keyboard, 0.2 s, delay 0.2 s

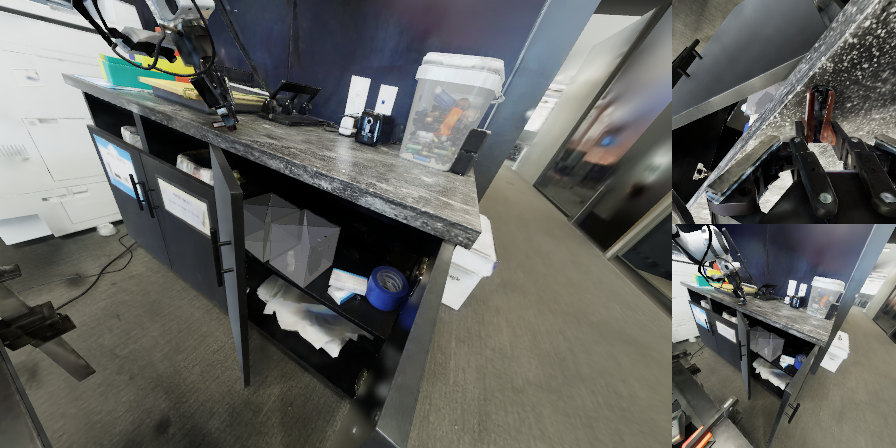R -242 102 573, 42 91 4, -9 0 100, 27. Camera 128, 10 52 85, 98 -19 0

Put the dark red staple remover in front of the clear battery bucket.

> d16 r12 s2 x27
